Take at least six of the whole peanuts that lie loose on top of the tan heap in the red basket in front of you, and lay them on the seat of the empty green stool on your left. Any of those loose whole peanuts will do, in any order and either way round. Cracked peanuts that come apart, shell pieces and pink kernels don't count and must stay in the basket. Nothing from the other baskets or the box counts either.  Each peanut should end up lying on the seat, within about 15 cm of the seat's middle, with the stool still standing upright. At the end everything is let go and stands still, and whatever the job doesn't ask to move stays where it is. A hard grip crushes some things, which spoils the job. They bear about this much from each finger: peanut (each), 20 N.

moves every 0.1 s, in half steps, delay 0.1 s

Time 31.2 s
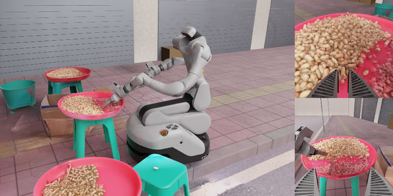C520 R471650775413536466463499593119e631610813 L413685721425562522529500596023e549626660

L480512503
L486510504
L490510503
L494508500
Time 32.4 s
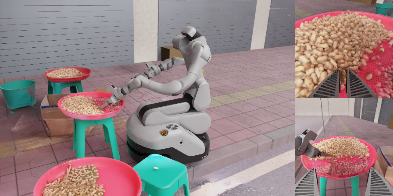C520 R471650775413536466463499593119e631610813 L409689722424561522528500596012e546625662

L501504498
L501504498
L501504498
L501480498
L503458499
L499420497
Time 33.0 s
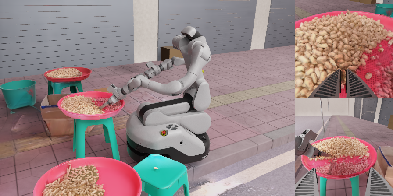C520 R471650775413536466463499593119e631610813 L409686722425562522528500596012e546624662

L499398497
L497430501
L498472506
L501496503
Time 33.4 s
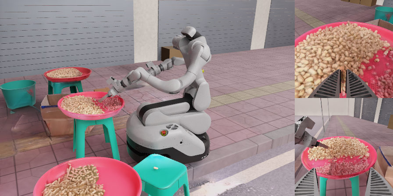C520 R471650775413536466463499593119e631610813 L409674721424562522528500596012e545622661

L499496502
L499496502
L499496502
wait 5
L497494497502498501500e502504501
L490486486505496504500e508510501
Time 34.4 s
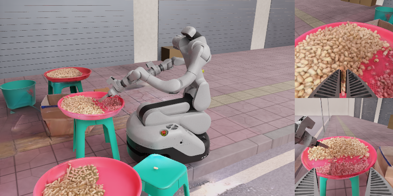C520 R471650775413536466463499593119e631610813 L409673721424561522528500596012e545623661

L482478472510490508500e518520504
L477470451514484509500e527530508
L474466429517480510500e535536510
L477470403519476513500e544544514
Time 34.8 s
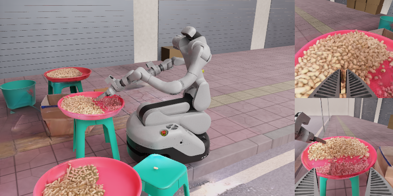C520 R471650775413536466463499593119e631610813 L404665710418554519517492598012e550628662

L487482370521470514500e553550517
L503500337519464511500e563554520
L526524308518460509500e570556525
L554550284515456505500e578556530
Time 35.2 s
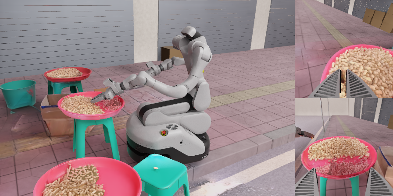C520 R471650775413536466463499593119e631610813 L402661681411546506497481598012e559636665

L590578265512452502500e585554535
L628602255508452496500e593550537
L670624257503452491500e596544541
L705636270500452487500e599538544
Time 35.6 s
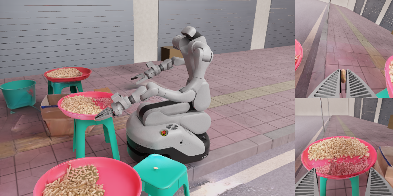C520 R471650775413536466463499593119e631610813 L427678623415546474460475588012e577646671

L632590375500472489500e561522530
L648590387498474487500e559516530
L711602350495466483500e576516538
L664582393495474485500e560512528
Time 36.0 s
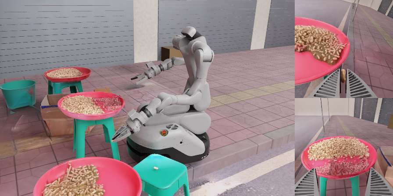C520 R471650775413536466463499593119e631610813 L463698590429553454437481575012e591650678

L657572424497478484500e553508530
L705576401494474481500e563506533
L743584398494472476500e571504538
L699566435495478479500e558500533
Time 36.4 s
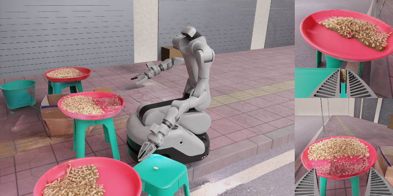C520 R471650775413536466463499593119e631610813 L501712571445559441423492563012e603652683

L651544456495484483500e542498526
L591526477497492490500e526498516
L537510492e513500507
L509502499
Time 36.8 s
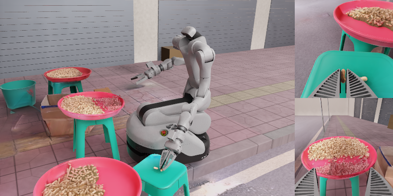C520 R471650775413536466463499593119e631610813 L521718565454561436418498557012e609651687

L504500499
L503498499
L503500499
hold
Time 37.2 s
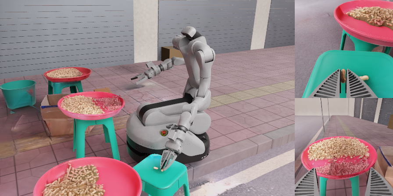C520 R471650775413536466463499593119e631610813 L522718565454561436418499558012e610651688

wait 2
L500510500
L500520500
L500520500
L501514498
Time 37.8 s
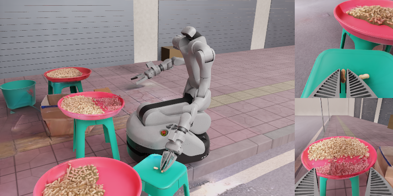C520 R471650775413536466463499593119e631610813 L522721566454561436418499558012e610651688

L499504497500500500510
L499502497500500500510
L501500498501500498507e510498489
Le512498490
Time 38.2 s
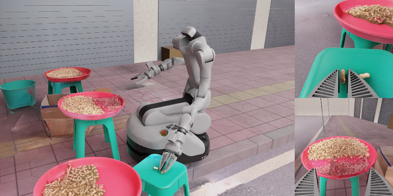C520 R471650775413536466463499593119e631610813 L522721565454561436418499558020e610651687

L499486502
L499470502
L497450503
L497438503
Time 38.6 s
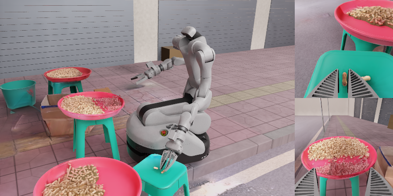C520 R471650775413536466463499593119e631610813 L523717565455562435418500558021e611651686

L497458503
L495484502
L496500505
L497500503
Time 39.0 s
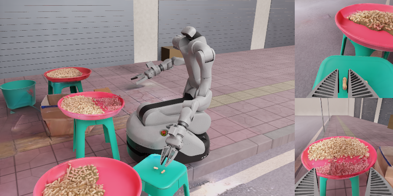C520 R471650775413536466463499593119e631610813 L523711565455562436418500558021e611651686

L495500502
L495500502
L497500503
hold
hold
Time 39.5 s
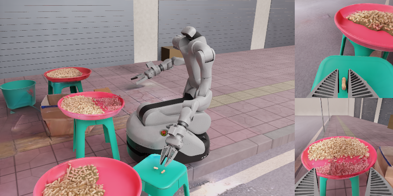C520 R471650775413536466463499593119e631610813 L522711565454562436418500558021e611651686

hold
L485496505499500502500e495500502
L445488518500504506500e486502497
L390474539502512511500e471502487
L338456561505518517500e455502478
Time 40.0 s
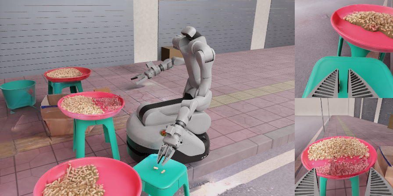C520 R471650775413536466463499593119e631610813 L512709570450560438421496561021e608651684

L302442584506522519500e443500469
L278426612506526519500e432498465
L267412642504532518500e422494462
L267400670505536517500e416488462
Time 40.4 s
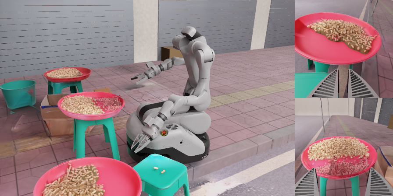C520 R471650775413536466463499593119e631610813 L474698590434556450433485572021e598651680

L281398696504538514500e412482460
L304396717502542511500e410476461
L336404728498542506500e410472466
L371416730496542501500e411466468
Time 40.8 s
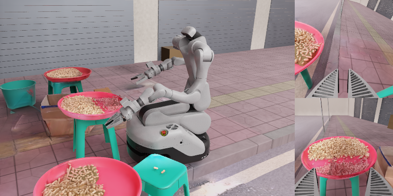C520 R471650775413536466463499593119e631610813 L431679634418551474458478588021e582648673

L404434727491542497500e417464470
L438454709487540495500e424462475
L468474690486538493500e433462478
L491492662482534491500e441462481
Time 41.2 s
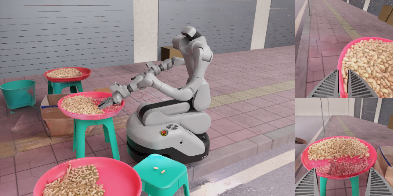C520 R471650775413536466463499593119e631610813 L415669688416554499490485598021e565640668

L504506633480530491500e448464484
L512514602482524491500e458468487
L516514574484518492500e465474490
L513512547487512493500e475480493
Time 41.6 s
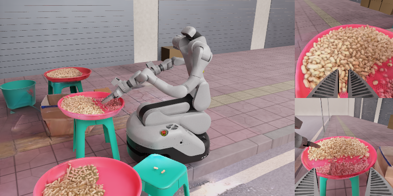C520 R471650775413536466463499593119e631610813 L418672713420560508508497600021e556635666

L507506522492506497500e485488495
L501502504e495494496
L497498497
L494494498
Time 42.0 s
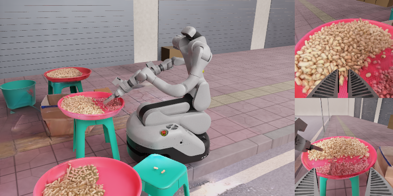C520 R471650775413536466463499593119e631610813 L419674716422562508511500599021e554633665

L496494499
L496496499
L496496499
hold
hold
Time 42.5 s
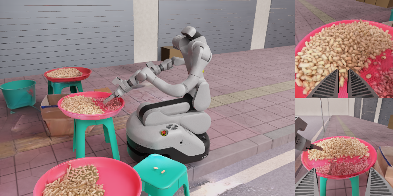C520 R471650775413536466463499593119e631610813 L419673715421561508510500599021e553632666

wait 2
L473510505500492500500
L444520508500482500500
L452512510500486500500
L455510512502484501500
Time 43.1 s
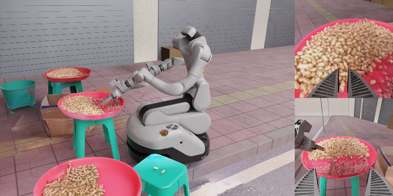C520 R471650775413536466463499593119e631610813 L413677716421562503504500600021e549631670

L449518505499478502500
L455522514500476500500
L464516513500476500500
L475512510499476502500
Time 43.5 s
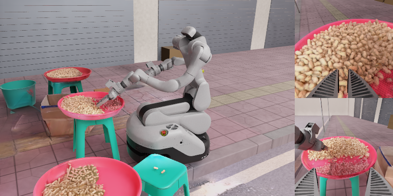C520 R471650775413536466463499593119e631610813 L404682716422562489486500599021e542628681

L483508511501478503500
L490508509502488501500
L492506506
L494504498
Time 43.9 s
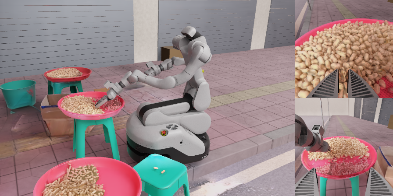C520 R471650775413536466463499593119e631610813 L401684717424562482477499597021e539626688

L496504499
L498504499499500502494
L498504499497500501494
L500506500
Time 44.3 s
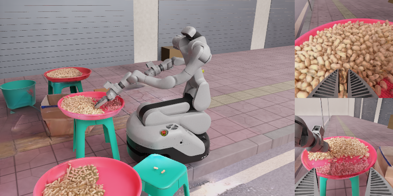C520 R471650775413536466463499593119e631610813 L401684717423561482476499597017e539626689

L502506501
L502506501501500498495
L502504501501500498495
L502504501
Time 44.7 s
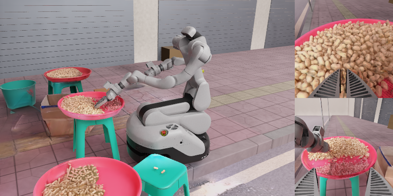C520 R471650775413536466463499593119e631610813 L400685717423561481476499597011e539626689

L503504503
L503504503
L501504503
L501480503
L501458503
L499420502
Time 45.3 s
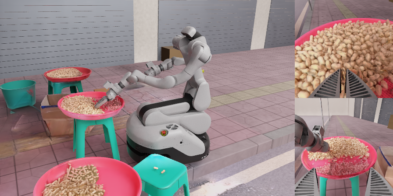C520 R471650775413536466463499593119e631610813 L401683717424562481476500597011e538625689

L497396501
L497426503
L497468503
L500494500
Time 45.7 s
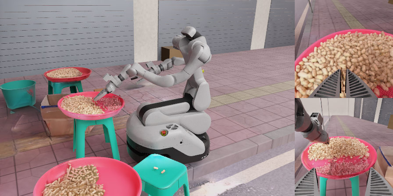C520 R471650775413536466463499593119e631610813 L401670717424562482476500597011e537624689

L498496499
L498496499
hold
hold
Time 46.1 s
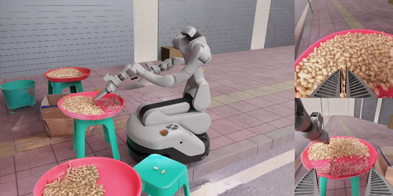C520 R471650775413536466463499593119e631610813 L401669717424562481476500597011e537624689

hold
L497496497501500503500e502504501
L491490484507496505500e509510499
L484486462512492508500e519520500
L479482439517490512500e530532500
L483486411520486516500e540542501
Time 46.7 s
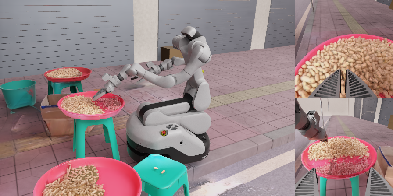C520 R471650775413536466463499593119e631610813 L398666711421559482473492596011e539626689

L494496373520480516500e550548503
L512512335520474516500e559554506
L540532300516470514500e571556508
L576558270509468510500e580556514
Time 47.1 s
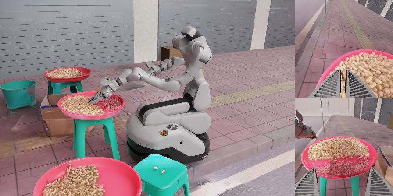C520 R471650775413536466463499593119e631610813 L398665681418553477460476588011e549635689

L616584253502466505500e587554518
L659606251499466497500e592550522
L701622257495466490500e595544525
L631578366494480492500e557524518
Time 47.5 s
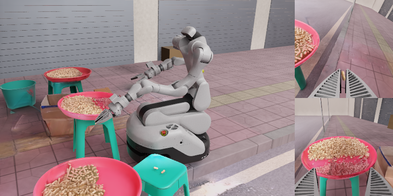C520 R471650775413536466463499593119e631610813 L429684622427552456437475574011e567646692

L648576383493482489500e558520521
L707592349492478482500e572522526
L662574390493482483500e553516517
L648560423495488485500e549510517
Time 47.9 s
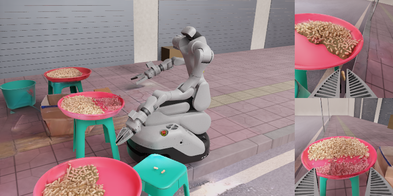C520 R471650775413536466463499593119e631610813 L458698599438555445427484566011e578650696

L692568409492486480500e558510523
L721574405492482474500e561510524
L660548445496490482500e546504519
L598526469498494489500e528502512
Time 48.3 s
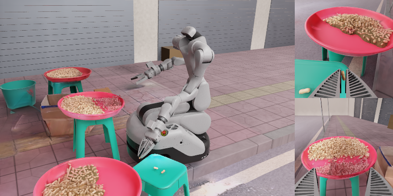C520 R471650775413536466463499593119e631610813 L496711581452561436419497558011e588651700

L541512491498498495500e513500507
L508504501
L504502499
hold
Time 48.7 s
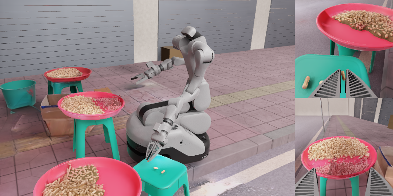C520 R471650775413536466463499593119e631610813 L501712580454561435418499557011e591652701

hold
hold
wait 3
L489510496
L481516493
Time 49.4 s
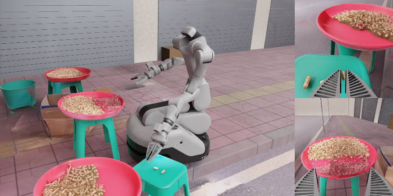C520 R471650775413536466463499593119e631610813 L501714580454561435418500558011e591652700

L477514492e505502468
L480508491e513504462
L488510492
L491510495
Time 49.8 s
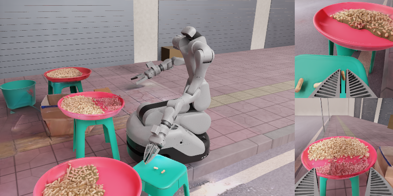C520 R471650775413536466463499593119e631610813 L499716578455561435418500557011e592652696

L484506498
L482502496e513502469
L484502497e519502464
L498508493
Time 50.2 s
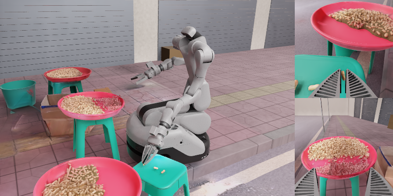C520 R471650775413536466463499593119e631610813 L495717578454561435418499557011e592652693

L499508497
L493500502
L493496502
L493496502
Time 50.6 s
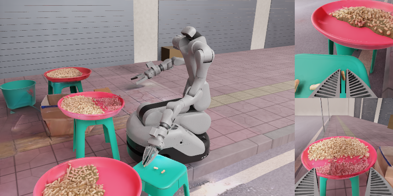C520 R471650775413536466463499593119e631610813 L496719577455561435418501557011e594652691

L493496502
L493496502
L494496500
L496496499
hold
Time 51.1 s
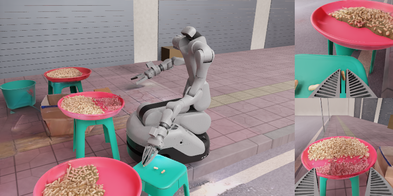C520 R471650775413536466463499593119e631610813 L495718577455561435418500557011e594652691

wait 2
L500510500
L500520500
L500520500
L503514499e516500480
